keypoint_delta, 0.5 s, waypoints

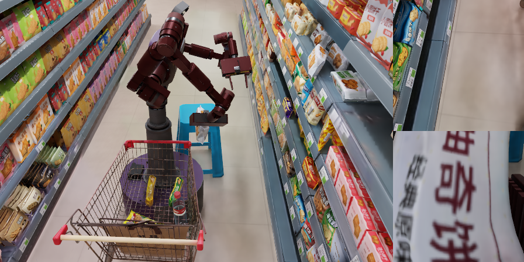R 30 931 1417, -21 68 70, 98 14 16, 42. L 231 854 1674, 14 69 -71, -99 12 -8, 72. Base. Head -8 34. Camera 921, 0 56 83, 100 0 0

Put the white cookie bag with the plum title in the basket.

R395569452464455505443476512 L578533618496493497488502496 B500500500
